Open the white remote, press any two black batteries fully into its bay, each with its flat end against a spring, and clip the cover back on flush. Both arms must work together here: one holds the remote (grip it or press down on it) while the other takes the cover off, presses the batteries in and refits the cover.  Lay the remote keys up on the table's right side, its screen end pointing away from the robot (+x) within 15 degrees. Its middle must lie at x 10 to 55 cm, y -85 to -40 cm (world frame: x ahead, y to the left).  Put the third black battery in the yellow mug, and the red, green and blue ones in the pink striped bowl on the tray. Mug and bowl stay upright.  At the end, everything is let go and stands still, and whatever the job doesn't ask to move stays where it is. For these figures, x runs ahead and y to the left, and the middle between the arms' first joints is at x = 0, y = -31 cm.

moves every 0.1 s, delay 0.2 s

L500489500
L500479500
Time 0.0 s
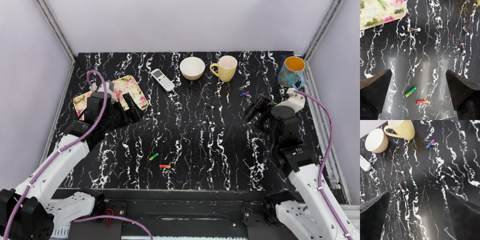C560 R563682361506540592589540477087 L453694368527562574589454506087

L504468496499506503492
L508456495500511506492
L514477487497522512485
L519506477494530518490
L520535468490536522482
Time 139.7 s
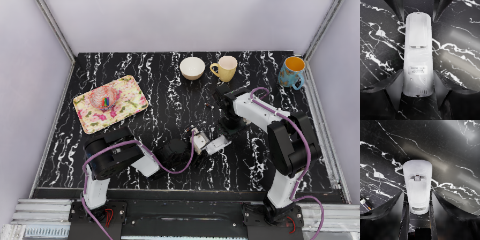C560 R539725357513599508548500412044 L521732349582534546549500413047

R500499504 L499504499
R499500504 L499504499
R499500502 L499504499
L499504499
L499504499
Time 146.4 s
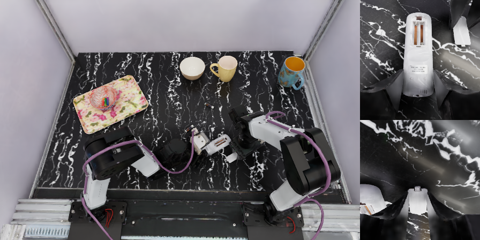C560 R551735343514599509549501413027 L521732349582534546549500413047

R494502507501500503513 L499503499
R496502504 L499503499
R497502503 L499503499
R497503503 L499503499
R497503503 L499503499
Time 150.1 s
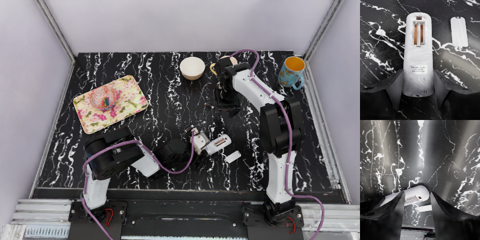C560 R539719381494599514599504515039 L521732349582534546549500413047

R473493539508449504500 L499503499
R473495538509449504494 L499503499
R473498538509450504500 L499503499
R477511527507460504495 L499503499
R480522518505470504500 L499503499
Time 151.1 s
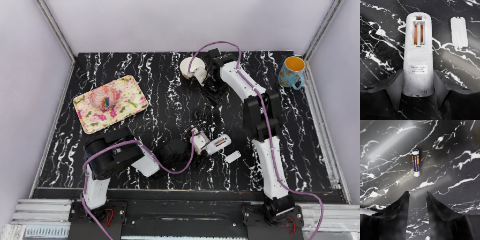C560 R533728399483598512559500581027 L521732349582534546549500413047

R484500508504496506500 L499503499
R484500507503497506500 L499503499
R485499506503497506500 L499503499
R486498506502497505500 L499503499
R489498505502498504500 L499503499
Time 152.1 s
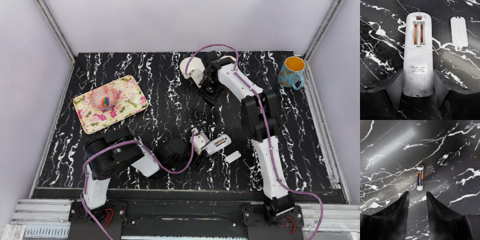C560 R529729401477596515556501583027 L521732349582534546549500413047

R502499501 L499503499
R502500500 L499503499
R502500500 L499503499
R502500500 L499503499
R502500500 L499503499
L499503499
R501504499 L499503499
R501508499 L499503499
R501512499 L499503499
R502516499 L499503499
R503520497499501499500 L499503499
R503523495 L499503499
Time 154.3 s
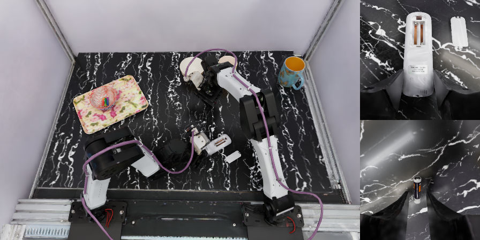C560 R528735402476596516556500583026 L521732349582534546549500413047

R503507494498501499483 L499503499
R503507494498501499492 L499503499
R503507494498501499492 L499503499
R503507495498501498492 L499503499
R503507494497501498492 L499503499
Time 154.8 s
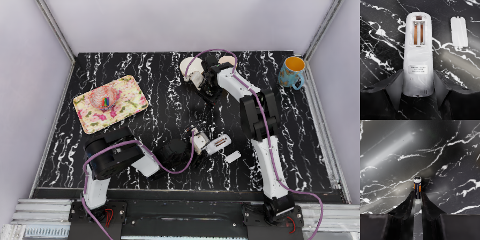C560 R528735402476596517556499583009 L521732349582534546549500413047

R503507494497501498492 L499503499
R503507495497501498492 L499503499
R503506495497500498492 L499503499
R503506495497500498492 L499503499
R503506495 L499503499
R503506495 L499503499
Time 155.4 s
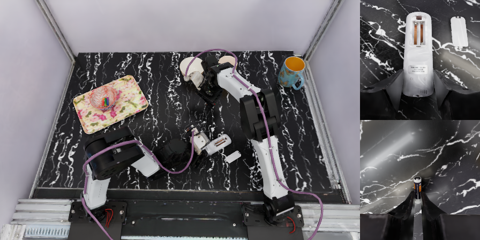C560 R528735402477596517557499582009 L521732349582535546549500413047

R503506495 L499503499
R503506495 L499503499
R502505496 L499503499
R502505496 L499503499
R502505496 L499503499
R502505496 L499503499
R502505496 L499503499
R502505496 L499503499
R502505496 L499503499
R502505496 L499503499
R502505496 L499503499
R501505496 L499503499
R501494496 L499503499
R501482496 L499503499
R503466491496508500492 L499503499
R503450487494515500492 L499503499
R502449482494527502492 L499503499
R499450483495536504492 L499503499
R499459478495542504492 L499503499
R499459476495546504492 L499503499
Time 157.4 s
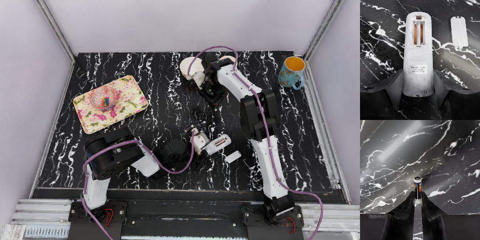C560 R531731395483598507572507569009 L521732349582535546549500413047

R498457476498547504492 L499503499
R497455479500548504492 L499503499
R497457480501549503492 L499503499
R496459483502549503492 L499503499
R496463483503550502492 L499503499
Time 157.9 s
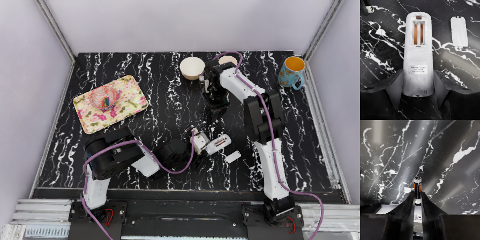C560 R532729378489599497598511515009 L521732349582535546549500413047

R496465483503550501492 L499503499
R496466484504550501492 L499503499
R495466486505550500492 L499503499
R496468485506550500492 L499503499
R496469485506550499492 L499503499
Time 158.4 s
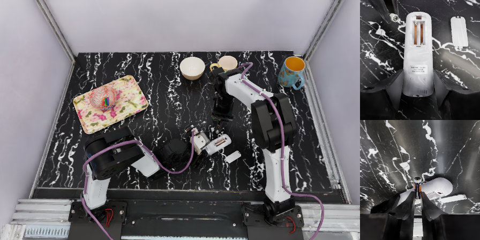C560 R533727366494600492593503464009 L521732349582535546549500413047

R496471485506549498492 L499503499
R494473486507547498492 L499503499
R493483493508536499492 L499503499
R493492499508527500492 L499503499
R493498510510516502492 L499503499
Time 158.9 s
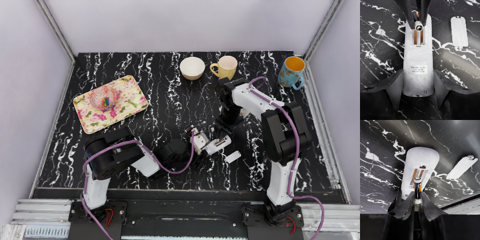C560 R534725353499599489558492419009 L521732349582535546549500413047

R492501515511509503492 L499503499
R492495517511504504492 L499502499
R492491516511502503492 L499503499
R493491515510501503492 L499503499
R493491514509500503492 L499503499
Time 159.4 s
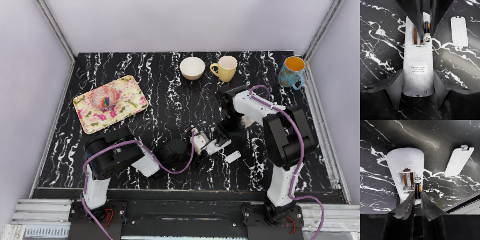C560 R534728352499599490549492413009 L521732349582535546549500413047

R493491514509500503492 L499502499
R493490514509500503492 L499502499
R493491514509500503492 L499502499
R494491513508499502492 L499502499
R497490507505499501492 L499502499
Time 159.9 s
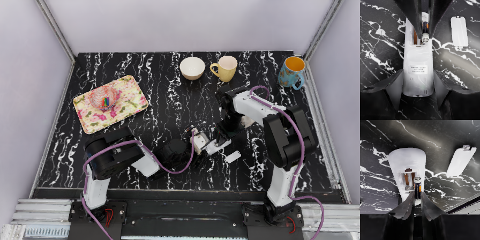C560 R533728354497600494548496412009 L521732349582535546549500413047

R500490501 L499502499
R501492499 L499502499
R501495498 L499502499
R501497497 L499502499
R501498497 L499502499
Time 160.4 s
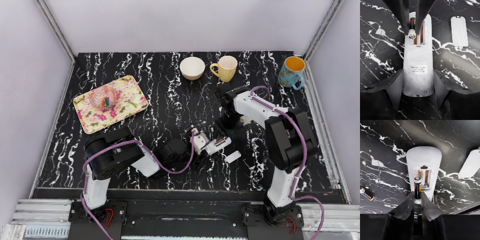C560 R532726357496600500549502413009 L521732349582535546549500413047

R500498498 L499502499
L499502499
L499502499
L499503499
L499502499
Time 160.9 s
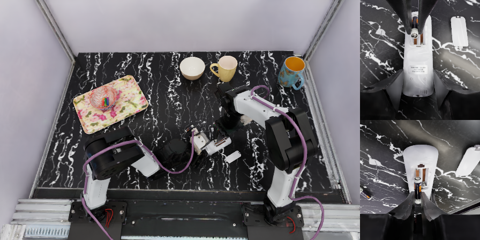C560 R533726356497600499549500413009 L521732349582535546549500413047

L499502499
R499506500500500501492 L499502499
R499510500500500502492 L499502499
R498515499500500503492 L499503499
R498519499500501504492 L499502499
R499518497499501503492 L499502499
R499514497499501503492 L499502499
R499511499 L499502499
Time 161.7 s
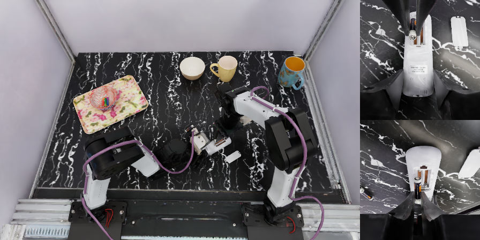C560 R532728356496600500549502413009 L521732349582535546549500413047

R499511498 L499502499
R500510496 L499502499
R501510496 L499502499
R502510496498500500492 L499502499
R504510496499500498492 L499502499
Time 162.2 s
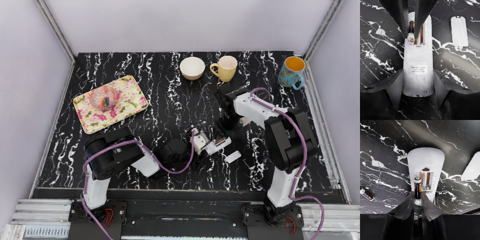C560 R532728357494600501549504413009 L521732349582535546549500413047

R505510496499500496492 L499502499
R506510497499500495492 L499502499
R506510497499501495492 L499502499
R506510497499501495492 L499502499
R506510497499501495492 L499502499
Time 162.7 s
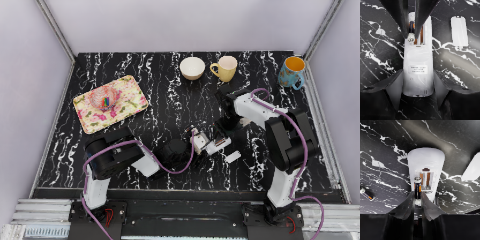C560 R532728357494600502549505413009 L521732349582535546549500413047

R507510497499501495492 L499502499
R507510497499501495492 L499502499
R506510497499501495492 L499502499
R507510497499501495492 L499502499
R507510497499501495492 L499502499
R507510497499501495492 L499502499
R506510497499501495492 L499502499
R506509497499501495492 L499502499
R506509497499501495492 L499502499
R507510497499501495492 L499502499
R506509496499501495492 L499502499
R505508493499501495492 L499502499
R505507492499501495492 L499502499
R504507490499501495492 L499502499
R503507492499501496492 L499502499
R504507492498500496492 L499502499
R504506492498500496492 L499502499
R504506492497500496492 L499502499
R504509492497500496492 L499502499
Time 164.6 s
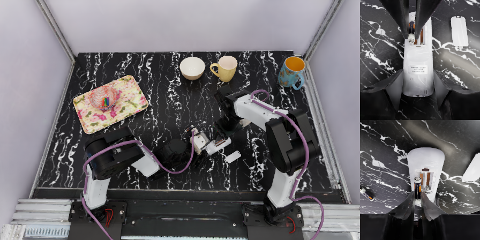C560 R532728357495600504548506413009 L521732349582535546549500413047

R504511492497500496492 L499502499
R504511492497500497492 L499502499
R504511492497500497492 L499502499
R504511492497500497492 L499502499
R504511492497500497492 L499502499
R504511492497500496492 L499502499
R504511492497500496492 L499502499
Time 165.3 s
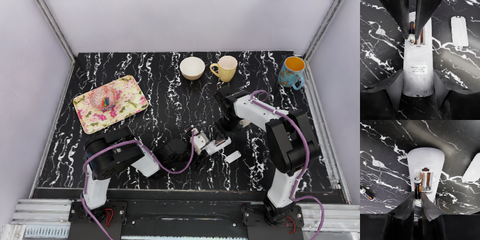C560 R532728357495600505548507413009 L521732349582535546549500413047

R506511494497500496492 L499502499
R509511496496500497492 L499502499
R509510495496500497492 L499502499
R509510495496500497492 L499502499
R507510495496500497492 L499502499
R507510495496500497492 L499502499
R507510495496500497492 L499502499
R507510495496500497492 L499502499
R507510494496500497492 L499502499
R507510495496500497492 L499502499
R507510495496500497492 L499502499
R507511495496500497492 L499502499
R507510495496500497492 L499502499
R507510495496500497492 L499502499
R507510495496500497492 L499502499
R506510493496500497492 L499502499
R506509491496500497492 L499502499
R505508489496500497492 L499502499
R504507488496500497492 L500502499
R505507488496500497492 L499502499
R506507489496500496492 L499502499
R506507489496500496492 L499502499
R506507489496500496492 L499502499
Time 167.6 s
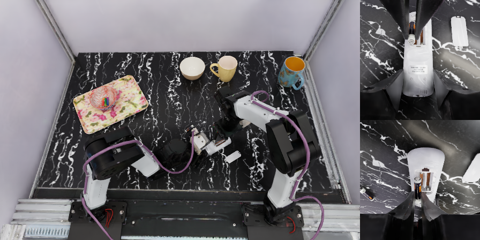C560 R532728357495600505548507413009 L521732349582535546549500413047

R506510489496500496492 L499502499
R506512489496500496492 L499502499
R506512489496500496492 L499502499
R506512489496500496492 L500502499
R506512489496500496492 L499502499
R506512489495500496492 L499502499
R506512489495500496492 L499502499
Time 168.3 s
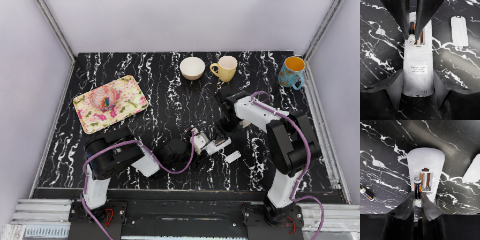C560 R532728357494600506548508413009 L521732349582535546549500413047

R506512489495500496492 L499502499
R508512491495500496492 L499502499
R511512492495500496492 L499502499
R511512492495500496492 L499502499
R510512492495500496492 L499502499
R509512491495500496492 L499502499
R509512491495500496492 L499502499
R509512491495500496492 L499502499
R509512491495500496492 L499502499
R509511491495500496492 L499502499
R509511491495500496492 L499502499
R509511491495500496492 L499502499
R509512491495500496492 L499502499
R509512491495500496492 L499502499
R509511491495500496492 L499502499
R509511491495500496492 L499502499
R508509492495500496492 L499502499
R507507493494500497492 L499502499
R505505493494500498492 L499502499
R504503494494500498492 L499502499
R503501494494500498492 L499502499
R502499495493500499492 L499502499
R500497496494500500492 L499502499
R499495496494500500492 L499502499
R498492501497500501492 L500502499
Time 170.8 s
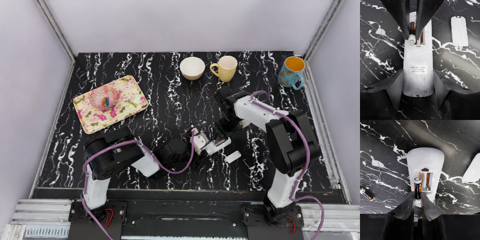C560 R532729355496600501548503412009 L521732349582535546549500413047

R497489503 L499502499
R497489504 L499502499
R497490506 L499502499
R496490507 L499502499
R496490508 L499502499
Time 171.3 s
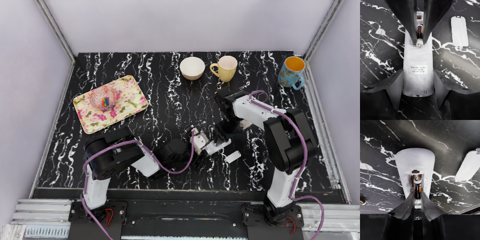C560 R532730354496600498548500412009 L521732349582535546549500413047

R497491507 L499502499
R498494505 L500502499
R500497501 L499502499
L499502499
L499502499
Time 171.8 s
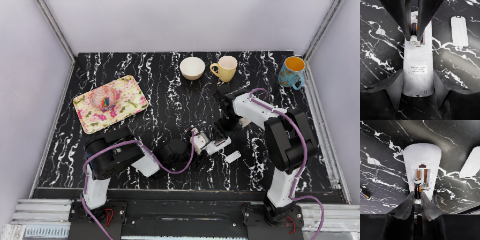C560 R531727355495600499548502412009 L521732349582535546549500413047

L500502499
L499502499
L499502499
L499502499
L499502499
L499502499
L499502499
L499502499
R500501501 L499502499
R500503501 L499502499
R500505501 L499502499
R501507500 L499502499
R501509500502500501492 L499502499
R501511499 L499502499
R502511498 L500502499
R502509497 L499502499
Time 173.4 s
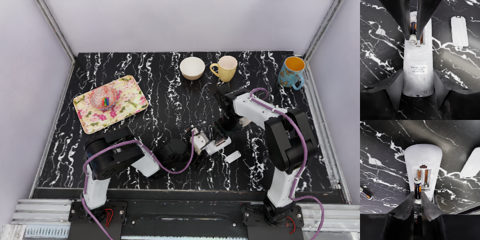C560 R531728356494600501548503412009 L521732349582535546549500413047

R502507497 L499502499
R502507496 L499502499
R503507497500500499492 L499502499
R504506499501500498492 L500502499
R505503502502500497492 L499502499
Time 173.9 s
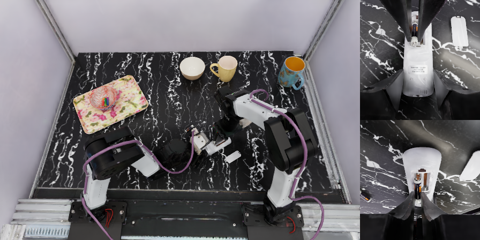C560 R532730356494600500548503413009 L521732349582535546549500413047

R506502503502500496492 L499502499
R506501502502500496492 L499502499
R505501501501500496492 L499502499
R504501501501500497492 L499502499
R504501500 L499502499
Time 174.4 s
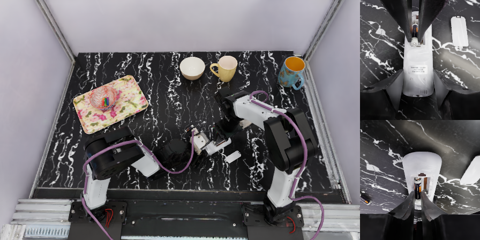C560 R532730356495600502548504413009 L521732349582535546549500413047

R503501501 L499502499
R503501500 L499502499
R502500500 L499502499
L499502499
L499502499
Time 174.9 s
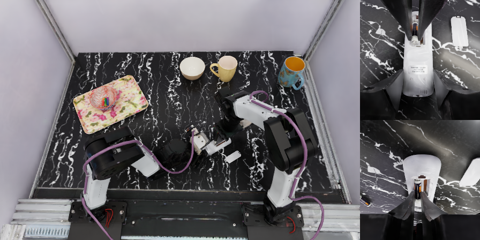C560 R533730356497600502548504413009 L521732349582535546549500413047

L499502499
L499502499
L499502499
L499502499
R501500499500500499514 L500502499
R501500499500500499507 L499502499
R501500499500500499505 L499502499
L500502499
L499502499
L500502499
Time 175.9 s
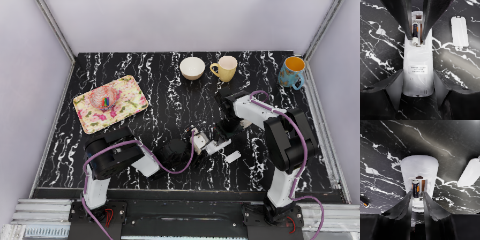C560 R533730356498600502549503413015 L521732349581535547550500413047

L499502499
R500495501 L500502499
R500490501 L500502499
R500490501 L500502499
R499490500 L500502499
R498492501498500505500 L500502499
R498493502496500509500 L500502499
R498494502494500513500 L499502499
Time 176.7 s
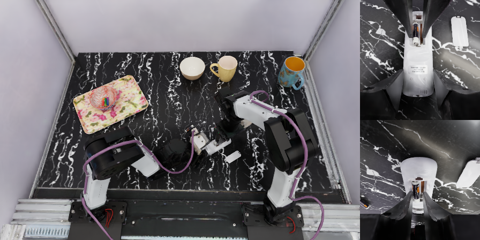C560 R534730356499600503549503413015 L521732349581535547550500413047

R497496502492499515500 L500502499
R495498501491498517500 L499502499
R492500500490497517500 L500502499
R491500499492497514500 L500502499
R490498500494497511500 L499502499
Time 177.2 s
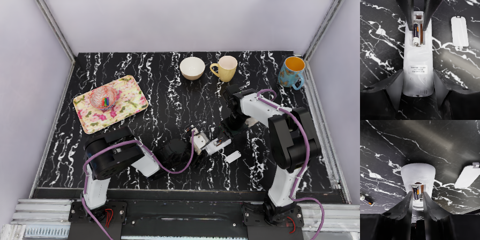C560 R537730357488599497547503412015 L521732349581535547550500413047

R490496499496498508500 L500502499
R491497499496498506500 L500502499
R492497500496499506500 L500502499
R492497500497499505500 L499502499
R493498500497499505500 L499502499
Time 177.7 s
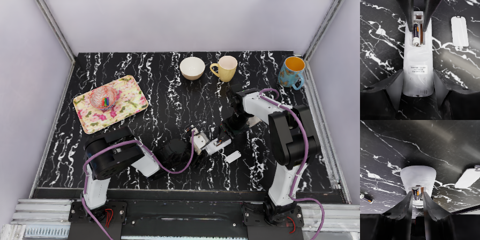C560 R536730357484599495548503412015 L521732349581535547550500413047

R496498498498500503500 L500502499
R498502499 L500502499
R500506499 L500502499
R501506500 L500502499
R501506500 L499502499
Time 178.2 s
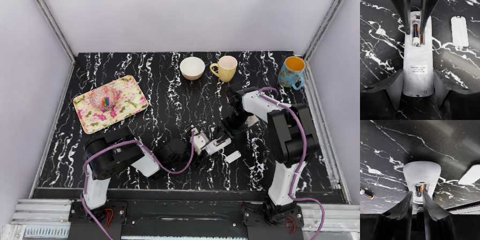C560 R534730357480598493548503412015 L521732349581535547550500413047

R501504501 L500502499
R501504501 L500502499
R501504501 L499502499
R501504501 L500502499
R501503501 L500502499
R501503500 L500502499
R501503499 L500502499
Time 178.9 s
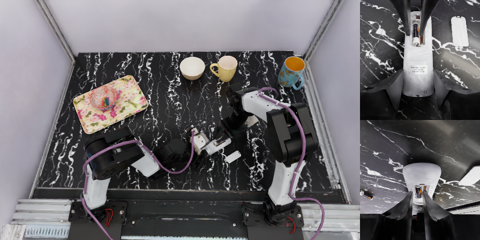C560 R534730358479598493548504412015 L521732349581535547550500413047

R502503498 L500502499
R502503498 L500502499
R501502498 L500502499
R501501498 L500502499
R501502498 L500502499
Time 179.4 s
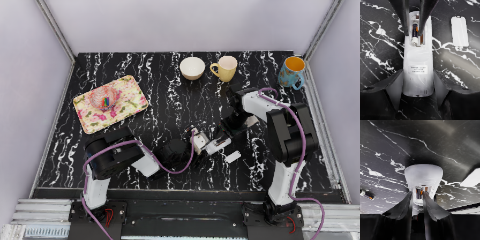C560 R534731358479597493548505412015 L521732349581535547550500413047

R501502498 L500502499
R501501498 L500502499
R501501498 L500502499
R501501498499499499485 L500502499
R501501498499499499485 L500502499
R501501498499500499486 L500502499
R501501498499500499487 L499502499
R501501498499500499487 L500502499
R505501501500500498490 L500502499
R509500504501501498490 L500502499
R513500507502502497490 L500502499
R516500510503503496490 L500502499
R516500510503503496490 L500502499
R516500510503502496490 L500502499
R515500510503502496490 L500502499
R515500510503502496490 L500502499
R515500510503503496490 L500502499
R515500510503503496490 L500502499
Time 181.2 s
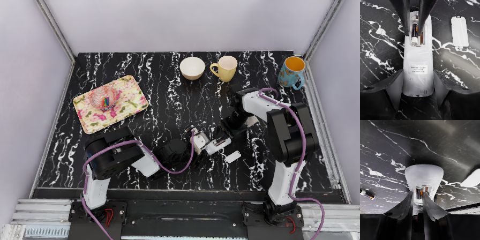C560 R534731358478597493548505412014 L521732349581535547550500413047

R515500510503503496490 L499502499
R514500509503502496490 L499502499
R513502509503502496490 L498502498
R513503509503502495490 L498502498
R513503510505502492490 L498502498
R509503509507501491492 L498502498
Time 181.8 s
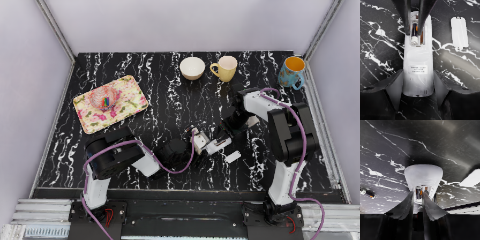C560 R536730358477597493547504412009 L521732349582535546550500413047

R508503510508501489492 L498502498
R509503510509501487492 L498502498
R509503509510501485492 L498502498
R510503509510502484492 L498502498
R510503509511502483492 L498502498
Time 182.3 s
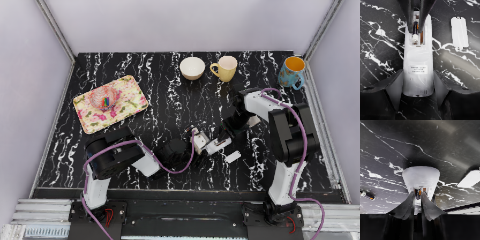C560 R536731358481598495547504412009 L521732349582535546550500413047

R510503510510502483492 L498502498
R511503510510502483492 L498502498
R511503510510502484492 L498502498
R511503510509502486492 L498502498
R511503510508502488492 L498502498
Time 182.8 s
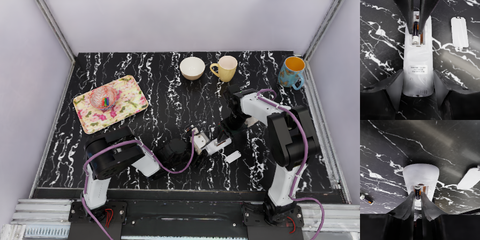C560 R536730358490600499548504413009 L521732349582535546550500413047

R508503507507502490492 L498502498
R504502504506501491492 L498502498
R501502501506500491492 L498502498
R498502498505500492492 L498502498
R499502499504500493492 L498502498
